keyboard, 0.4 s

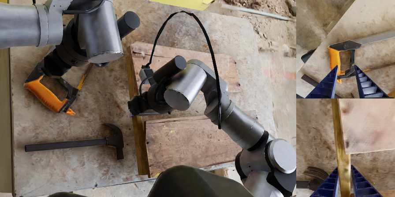R 413 827 226, -2 100 1, 99 1 17, 27. L 142 754 303, -11 99 9, 62 0 78, 40. Camera 860, 46 84 29, 87 -49 0

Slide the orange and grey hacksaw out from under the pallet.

R> a1 f9 l1 x27 L> d1 s1
